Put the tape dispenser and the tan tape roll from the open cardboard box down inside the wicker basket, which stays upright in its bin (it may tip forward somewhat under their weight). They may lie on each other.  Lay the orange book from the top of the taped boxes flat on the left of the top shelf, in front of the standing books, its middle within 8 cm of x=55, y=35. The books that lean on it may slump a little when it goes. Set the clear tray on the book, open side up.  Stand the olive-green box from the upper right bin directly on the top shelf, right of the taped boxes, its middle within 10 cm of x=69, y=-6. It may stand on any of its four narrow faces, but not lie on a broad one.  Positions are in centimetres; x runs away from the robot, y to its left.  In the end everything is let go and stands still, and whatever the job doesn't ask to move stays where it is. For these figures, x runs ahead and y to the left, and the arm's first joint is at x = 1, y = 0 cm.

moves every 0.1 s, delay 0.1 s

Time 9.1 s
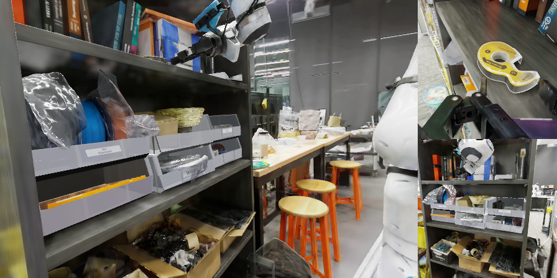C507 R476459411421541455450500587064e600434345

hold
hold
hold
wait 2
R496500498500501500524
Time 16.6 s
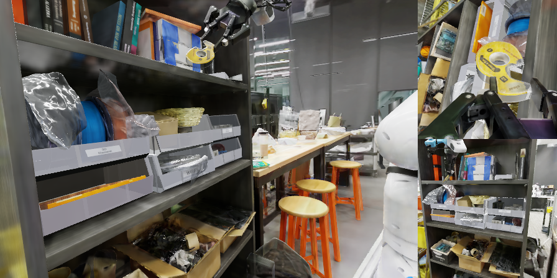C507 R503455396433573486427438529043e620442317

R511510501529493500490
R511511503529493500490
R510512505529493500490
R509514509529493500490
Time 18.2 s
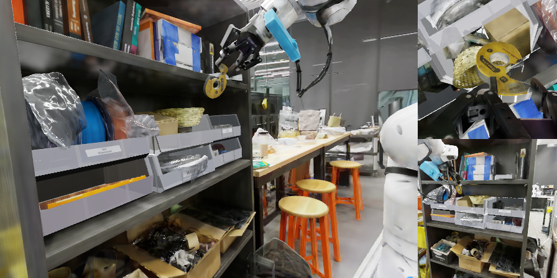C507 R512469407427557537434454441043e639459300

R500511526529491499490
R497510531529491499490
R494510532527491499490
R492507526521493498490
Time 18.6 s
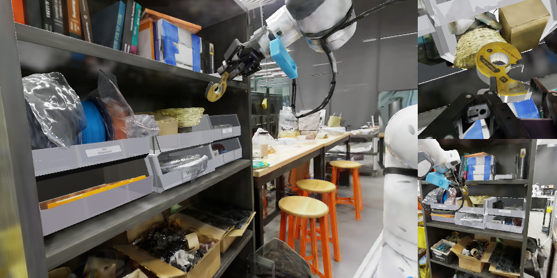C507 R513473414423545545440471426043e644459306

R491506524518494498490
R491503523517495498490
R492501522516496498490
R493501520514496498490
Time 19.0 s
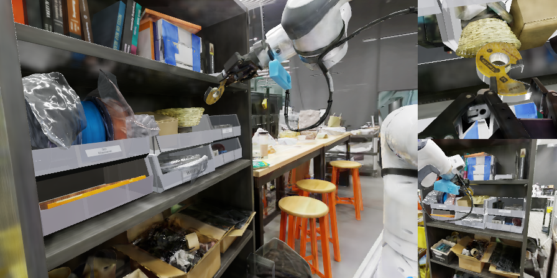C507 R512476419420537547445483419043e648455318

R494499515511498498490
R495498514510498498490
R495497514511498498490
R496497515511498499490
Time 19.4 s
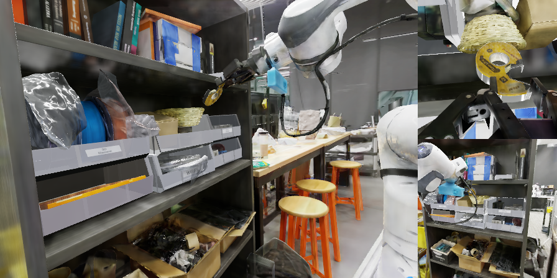C507 R511477423419534547447490416043e649453326

R495498515511498499490
R495498513510499499490
R496497510508499498490
R497496508507500498490
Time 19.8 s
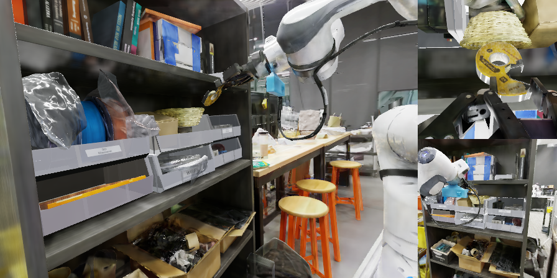C507 R511478425417531547449495414043e650453332

R498494507506500498490
R499494507505501499490
R499494507505501499490
R498495506504501499490
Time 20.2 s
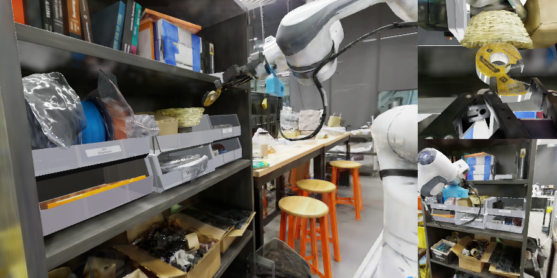C507 R510478426418530548449497414043e650452334

R498496505
R498497503
R498496503
R498496502
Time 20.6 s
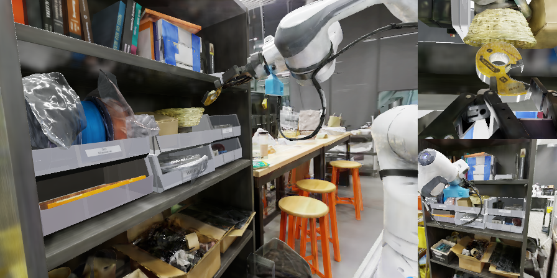C507 R510478427418529549448500414043e649451334

R499497501
hold
hold
hold
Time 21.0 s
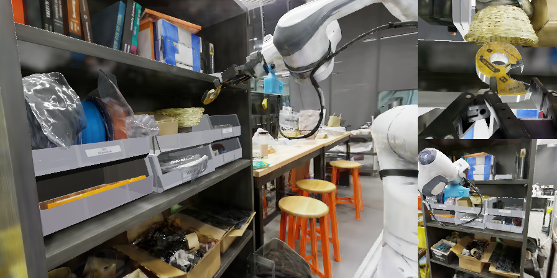C507 R510477427418529550448500414043e648451335

hold
R489503504
R479505510499499499490
R467510518498500498490
R460514524498500497490
R461514526499501497490
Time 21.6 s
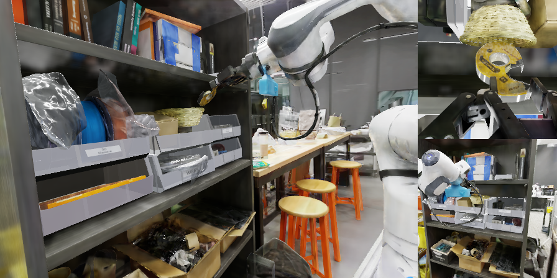C507 R505478429418530548450499414043e645448340

R460517527499501497490
R460519528499502497490
R461520528
R461519527
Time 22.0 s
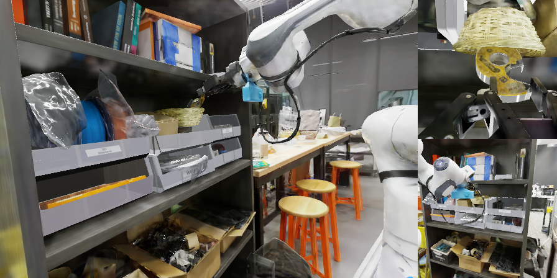C507 R494484435418534547450500413043e634442352

R464517525499502499490
R468514522
R474510519
R482506514
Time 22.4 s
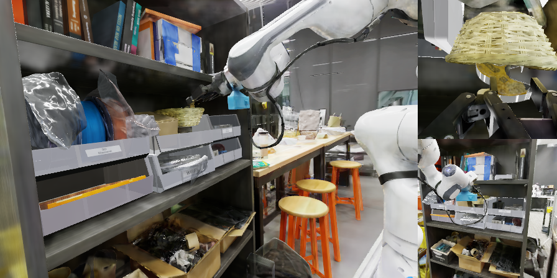C507 R484490441419536547450502413043e622439362

R486504512
R489504510
R490504509498501502490
R491504508498501501490
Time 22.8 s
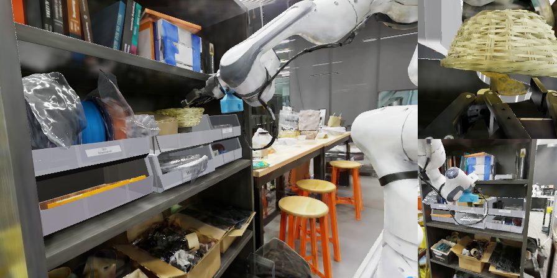C507 R479492444420536548450502414043e616438366

R492503507497502501490
R492503506498502502490
R492503506498502502490
R494504506498501502490
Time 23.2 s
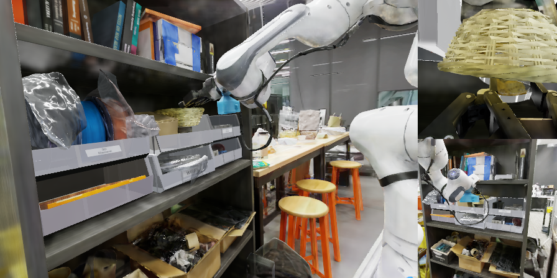C507 R477493445420536548450502414043e613438367

R496502505498501501490
R499501503497501502490
R500500502497502502490
R500500501497501502490
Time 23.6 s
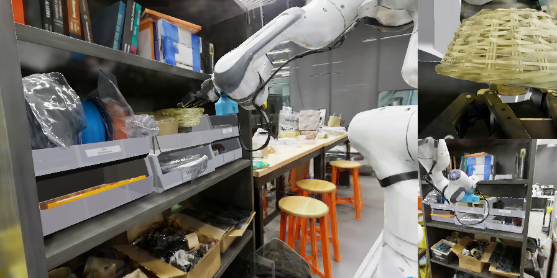C507 R475493446420536548450503414043e611439369

R500500501498501501490
hold
R501500501499501501517
R501501501499501500517
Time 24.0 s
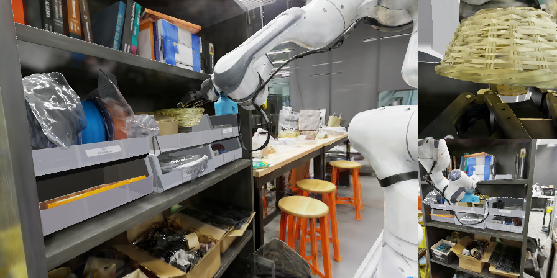C507 R475493446420536548449501414043e611439369

R501501501499500500517
R501501500500500500510
hold
hold
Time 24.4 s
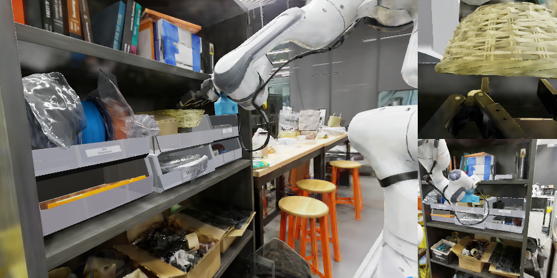C507 R475493447420536548449500414060e611439368

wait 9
R510496494
R519492489
R530486482
R538483476
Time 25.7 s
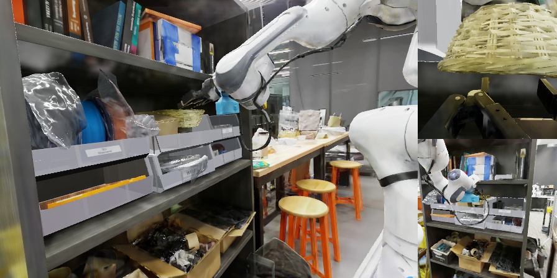C507 R477492446420536549448501414060e613438366

R537484476
R540485473
R543485471499497499500
R544487469499497499500
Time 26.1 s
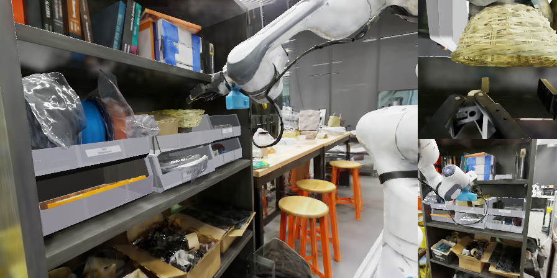C507 R486488441421535550447500415060e621438358

R547489467498499500520
R549492466497500501520
R540496471497500501517
R535501474494503503507
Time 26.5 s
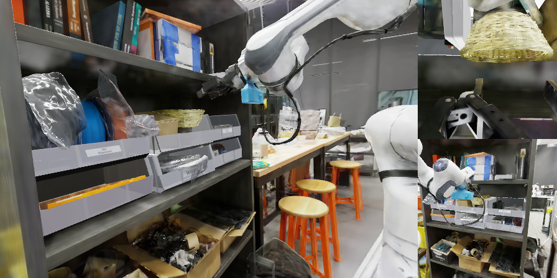C507 R497485435421535550446498416077e633441347

R531506477491507505500
R525511481488511508500
R521515485486515509500
R519516490485517510500
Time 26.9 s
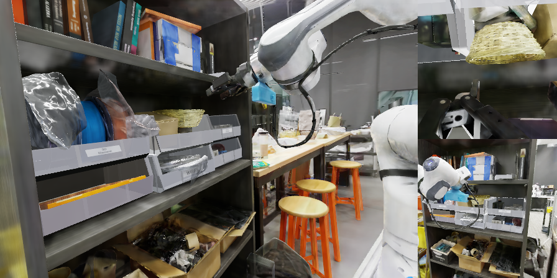C507 R505486430423535553440488421080e638444337

R517516493485519511500
R517516496485519511500
R516517497485520512500
R516517499485520511500
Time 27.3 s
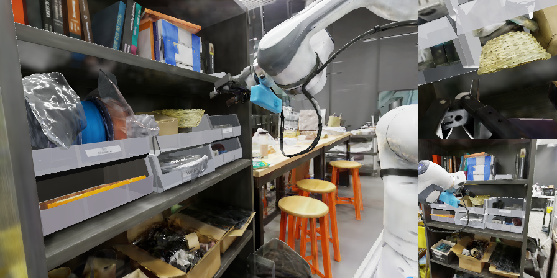C507 R509491427428536560430470435080e635444329

R515518499485520511500
R515518500485520511500e474497473
R515517500485521511500
R514521500484520511500
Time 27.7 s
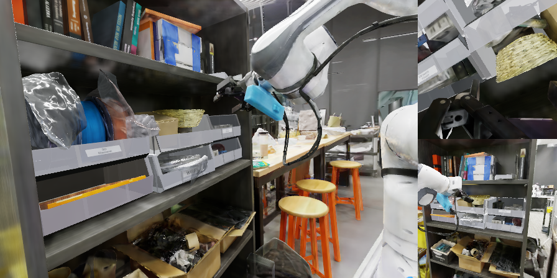C507 R513496426436539567424452455080e630443322

R511522501484520511500e470497481
R508530503483518511500e472492499
R504536505482517511500
R503542508482517511500
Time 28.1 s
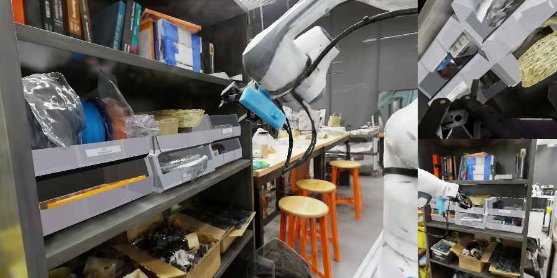C507 R517504425444543571424439478080e623443317

R503548508482517510500
R501540506485513508500
R501542505486512507500
R502543505486512508500e477489530
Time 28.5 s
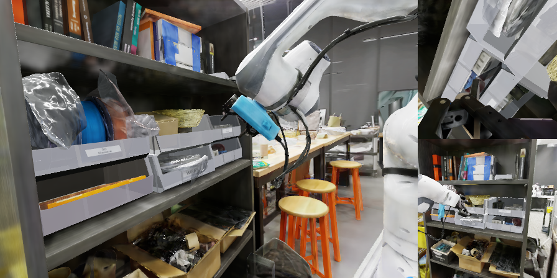C507 R519516427450551571429430501080e617439325

R503536503488510507500e481492523
R504541503487510507500
R505543503486511508500
R504536502488510507500
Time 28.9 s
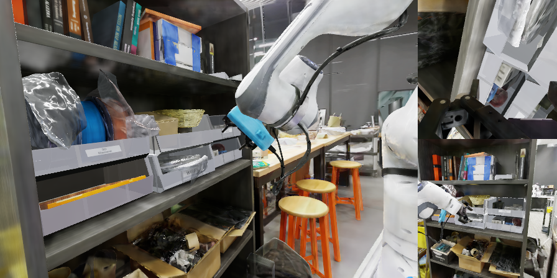C507 R519527429453557568435426517080e611436333

R504540502487511508500
R503542502486512509500
R503533502489510507500e479498521
R504533502488511507500e479499518
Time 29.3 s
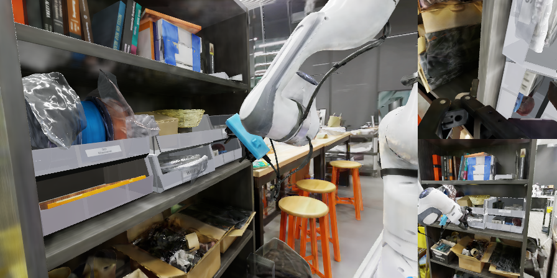C507 R520539430455562564444425534080e606435341

R503531502486513509500
R504528503484515511500
R504526502483516512500
R502523499482516513500
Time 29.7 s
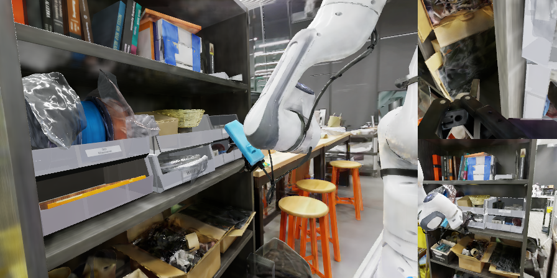C507 R521547430457567561456426550080e601434346

R500521497481515513500
R500520496480515513500
R500520496480515514500
R499519496480515514500
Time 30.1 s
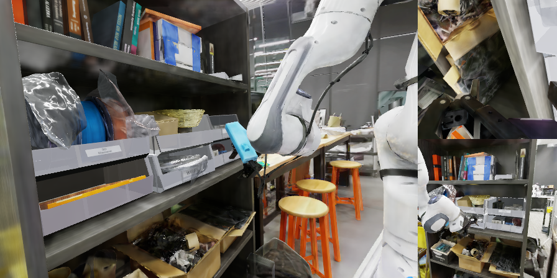C507 R521553431457571556474431568080e600435350

R500520495480515514500
R500520494480516513500
R500520494480516513500
R499520494480516513500
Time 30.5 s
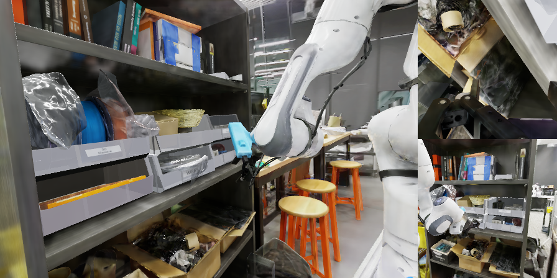C507 R522558431455574550495442581080e601435355

R499521494480515513500
R500521495479516513500
R500520495479516513500
R500519496480516513500
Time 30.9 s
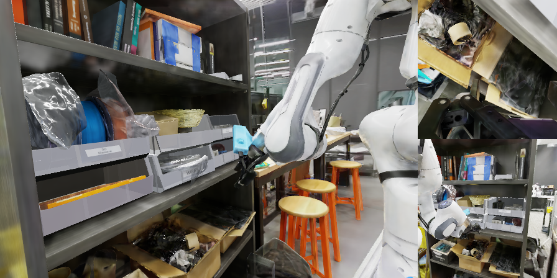C507 R522563430452576543515459590080e602436362

R498518498480516513500
R496516500481516513500
R494514501482516514500
R491516501482514515500
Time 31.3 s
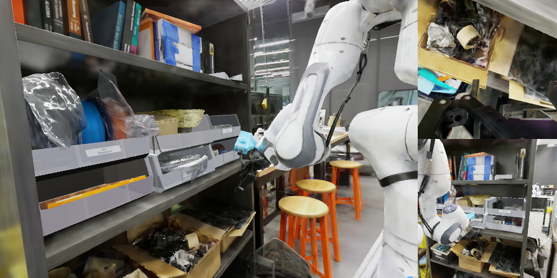C507 R524569429449578536533479592080e603439370

R489520501482511517500
R487530503483504519500e562557586
R484540506484499520500
R484535503488497517500
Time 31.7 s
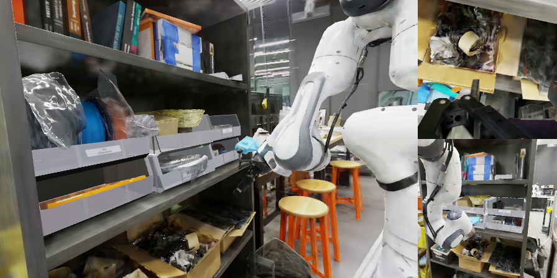C507 R523574431444576532543494590080e609445383

R481536504490494517500
R480532504493492516500
R480530507495492515500e559582547
R481528507495492513500e553578537
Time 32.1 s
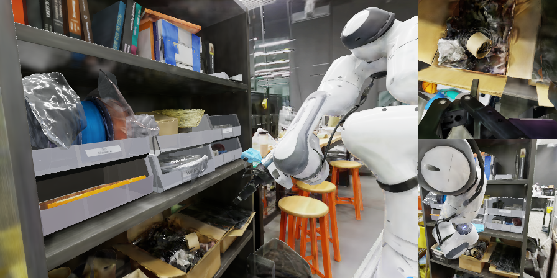C507 R522584433434571523539506592080e624461400

R482521505496493511500
R485517506497494510500
R488514505497495509500
R490513505497495508500
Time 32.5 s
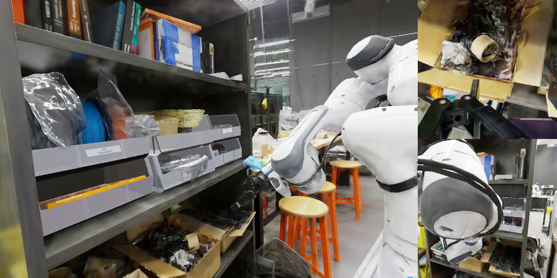C507 R519590434427566518533511594080e634475408

R491512504497496507500
R491511504498496507500
R492511504498496506500
R492511503498496506500
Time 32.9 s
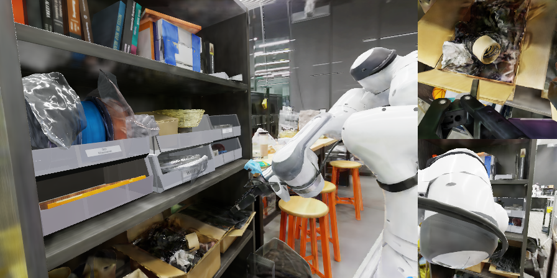C507 R519593435424564515530514594080e638483409

R493508503498497505500
R494505502498497505500
R494503501499498504500
R495502500499498503500
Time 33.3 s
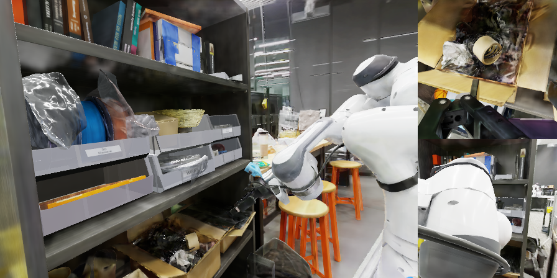C507 R518595436423562513528515595080e641487410

R495501500499498503500
R496501500499498502500
R496501501
R497499501
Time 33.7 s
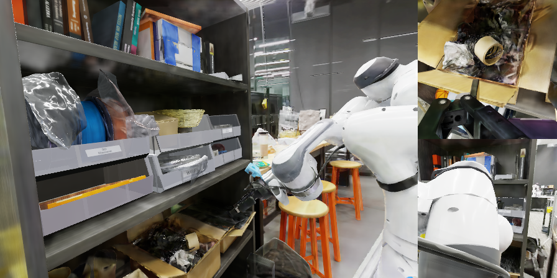C507 R517596436422561512527516595080e642489410

R497498501
R498497500
R499498500
hold
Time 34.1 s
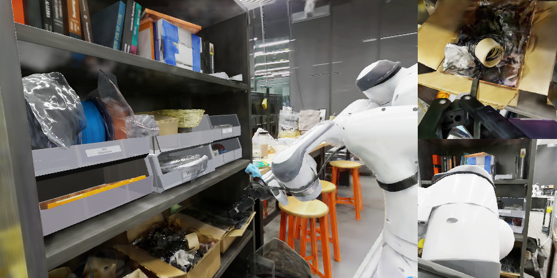C507 R517596436421560511526517595080e644491410

hold
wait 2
R492506500499501500507
R483513500498502501507
R471521500497503502505
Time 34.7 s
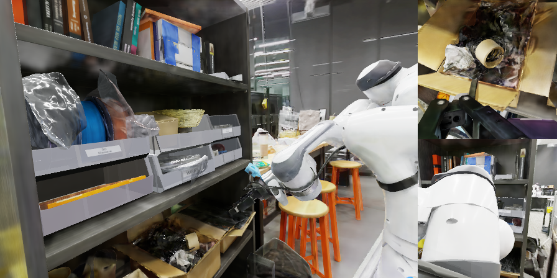C507 R516595436420560511526517595085e643492411

R461529502496504503500
R465527503497505503500
R462530504498504502500
R462532505498504502500
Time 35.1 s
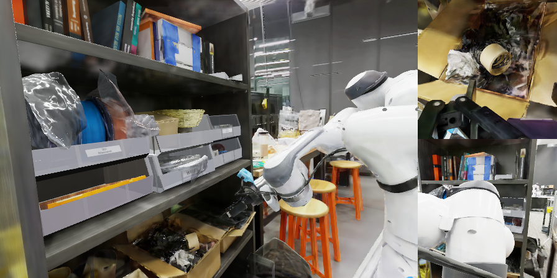C507 R507600435419558509525520595087e637499416

R471526506499504501500e472533518
R470528506500502500500
R468530505502499498500
R465531504503497497500
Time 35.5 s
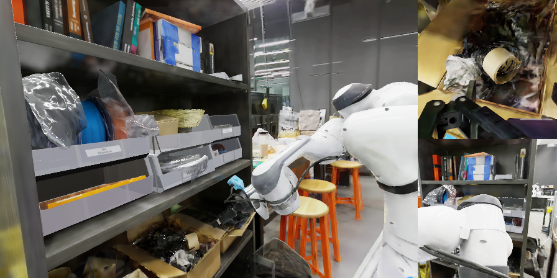C507 R498607435418557507524522595087e629507421

R462534503503494496500
R462535502504492493500
R465534502505490492500
R469531503505489490500
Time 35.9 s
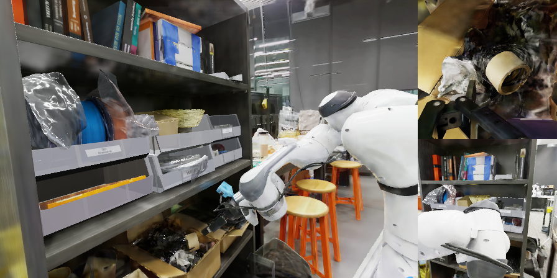C507 R488614434419559503518519596087e619512425

R472528503506489490500
R477524504506489490500
R481521505506490490500
R485517506505492491500
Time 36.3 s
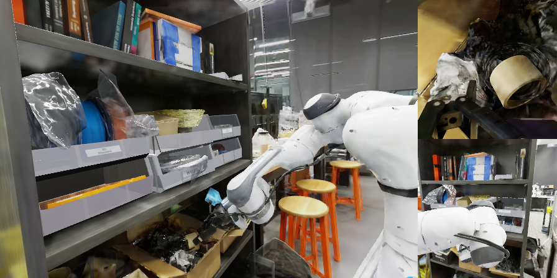C507 R479622433423564496507515599087e607513426

R488513506505493492500
R493508506504495493500
R497505506504497494500
R500503506503499495460
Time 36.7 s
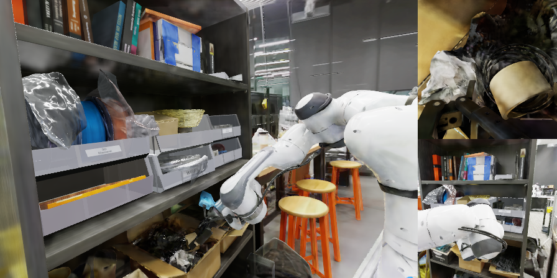C507 R476625433426567493501512599087e600512427

R501502505503500496460
R502501504502500496460
R501501504502500497460
R500500504502500497460
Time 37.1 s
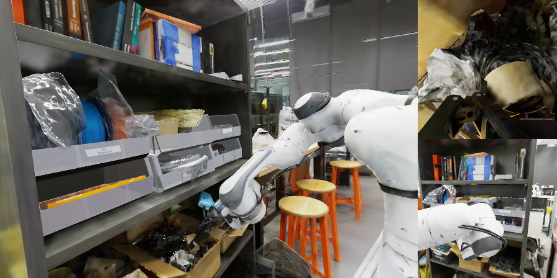C507 R476626434427568493501512599062e599511427

R500500503502500498460
R500500502501500499460
R500501501501500499460
R505497501499503502490
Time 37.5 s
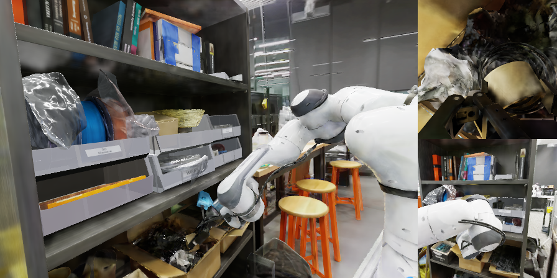C507 R476626434429570493500510600061e596508426

R509494501498505503490
R516488501497509506490
R522483500495512508490
R527477498494514511490
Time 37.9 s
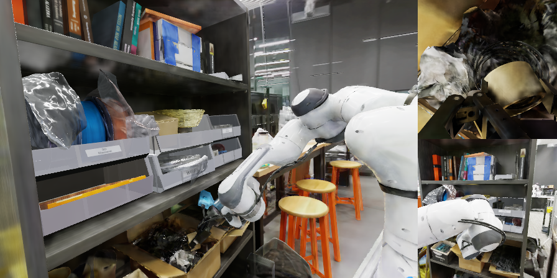C507 R478625436429570496504510599061e598508426

R528471496493516513490
R529465495493516514490
R529461494494516515490e570522490
R531456495495514514490e570515486
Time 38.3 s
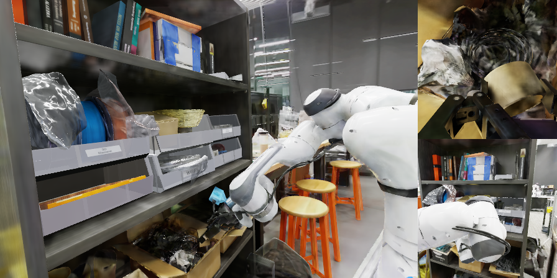C507 R488621437425567503516514598061e610508426

R533453495496513513490
R537451496498510510490
R539450496499508508490
R542450494501504505490
